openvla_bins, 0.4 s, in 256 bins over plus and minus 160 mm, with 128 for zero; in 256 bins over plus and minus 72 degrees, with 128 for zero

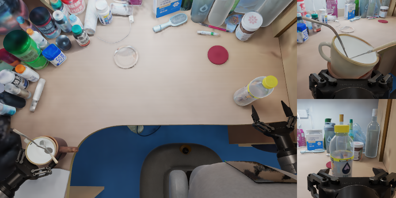R 422 13 731, -13 -88 45, 99 -15 -1, 103. L -358 177 754, 50 -59 64, 83 53 -17, 93. Camera 855, -2 -23 -97

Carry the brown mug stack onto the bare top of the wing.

128 128 128 128 128 128 255 123 135 143 128 128 128 132
